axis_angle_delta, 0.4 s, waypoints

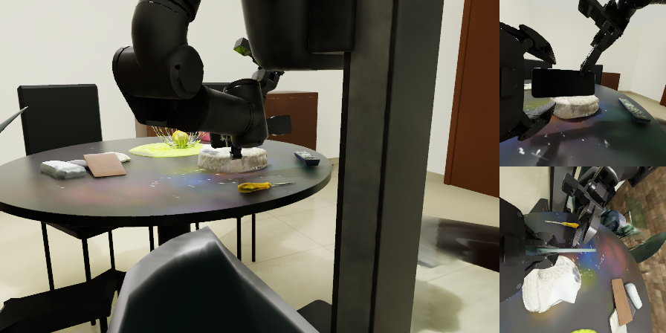R 340 -133 158, -10 55 -83, 97 -14 -21, 11. L 332 -56 127, 84 -51 -19, -21 3 -98, 92. Camera -563 632 296, 74 -63 -23, -65 -76 0

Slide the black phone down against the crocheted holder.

right position: -1.1 -3.4 -1.7; rotation: 0.02 0.09 1.00 7.0; gripper: 0.0
left position: -4.2 3.7 1.2; rotation: 0.06 0.97 -0.22 0.5
